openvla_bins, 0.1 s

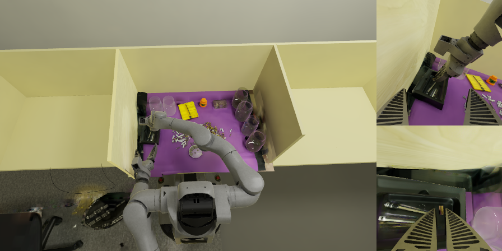R -262 7 1482, -28 16 95, -1 -99 17, 17. L -254 138 1272, -5 -64 77, 94 -29 -18, 119. Camera 1352, 0 -46 -89

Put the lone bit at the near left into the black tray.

128 128 128 128 128 128 49 128 128 128 128 128 128 253
